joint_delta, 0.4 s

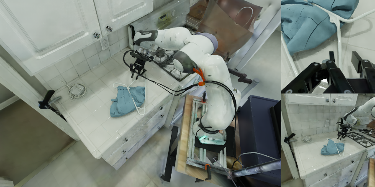R joints -21 35 -21 -97 53 97 40, 560 -223 63, 18 71 -68, 97 -24 0, 36. Camera 314 468 955, 15 -53 -84, -96 -27 0

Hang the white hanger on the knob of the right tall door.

R523497509459513557481501
